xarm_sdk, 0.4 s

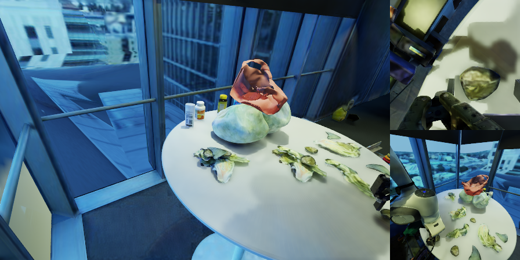R 306 -103 25, -1 1 -100, 80 59 -1, 76. Camera 312 557 444, 73 -48 -48, -53 -85 5
arm.set_servo_cartesian([305.7, -103.4, 25.0, -179.7, -0.8, 126.5])
arm.set_gripper_position(732)

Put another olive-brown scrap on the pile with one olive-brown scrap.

arm.set_servo_cartesian([302.7, -105.4, 25.1, -180.2, 0.3, 126.9])
arm.set_gripper_position(725)
